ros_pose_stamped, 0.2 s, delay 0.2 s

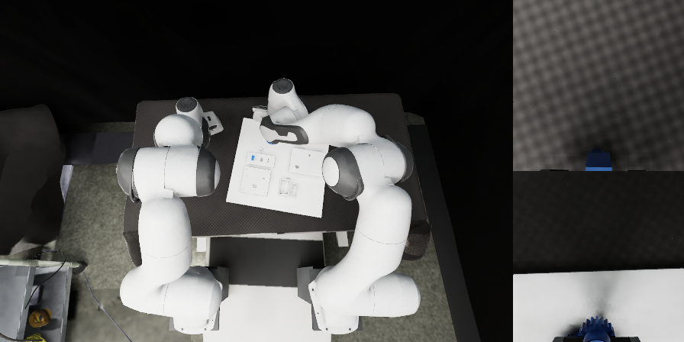R 633 -53 51, 0 1 -100, -21 -98 -1, 14. L 580 267 25, 0 1 -100, 42 -91 -1, 31. Camera 48 29 1173, 32 0 -95, 0 -100 0
right_pose: {position: {x: 0.6326, y: -0.0529, z: 0.0511}, orientation: {x: -0.994, y: 0.106, z: 0.000, w: 0.003}}
right_gripper: {position: 0.0144}
left_pose: {position: {x: 0.5803, y: 0.2666, z: 0.0246}, orientation: {x: -0.977, y: -0.215, z: 0.000, w: 0.003}}
left_gripper: {position: 0.0306}

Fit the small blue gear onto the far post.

right_pose: {position: {x: 0.6325, y: -0.0530, z: 0.0511}, orientation: {x: -0.994, y: 0.106, z: 0.001, w: 0.003}}
right_gripper: {position: 0.0000}
left_pose: {position: {x: 0.5809, y: 0.2660, z: 0.0240}, orientation: {x: -0.977, y: -0.212, z: 0.003, w: 0.000}}
left_gripper: {position: 0.0317}
